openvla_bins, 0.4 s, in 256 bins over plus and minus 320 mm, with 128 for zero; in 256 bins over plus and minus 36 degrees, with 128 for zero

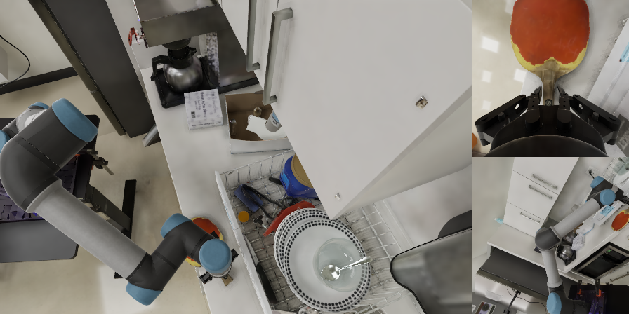R -51 364 982, -1 45 90, 77 -56 29, 33. Camera 1076, 0 -46 -89

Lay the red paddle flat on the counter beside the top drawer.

122 127 121 128 128 128 1
